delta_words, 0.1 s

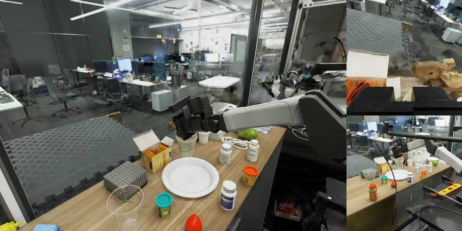R 15 340 642, -55 38 74, 72 -22 65, 3. Camera 472, -1 36 93, 100 2 0

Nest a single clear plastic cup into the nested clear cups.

hold
